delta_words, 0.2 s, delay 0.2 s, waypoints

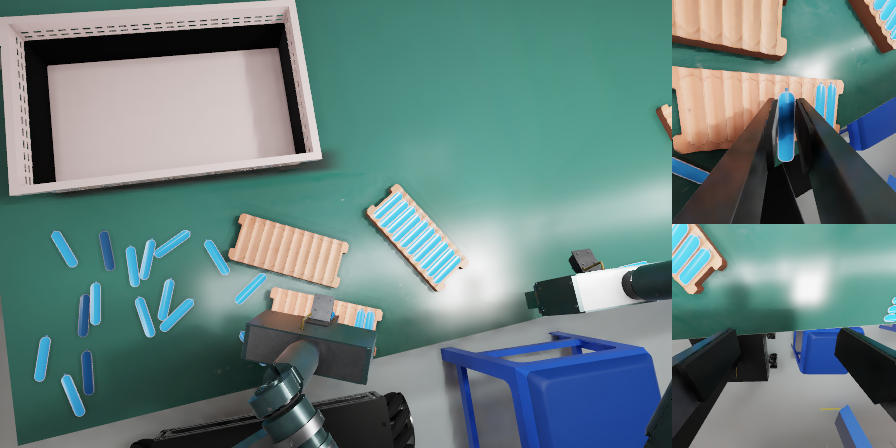R 428 681 43, 2 100 -2, 99 -2 15, 80. L 97 744 4, 29 93 23, 95 -25 -19, 13. Camera 797, 14 97 20, 99 -15 0

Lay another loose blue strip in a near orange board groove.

R right 0 tipaway 0 L right 30 down 12 away 6 tipaway 0 close 4
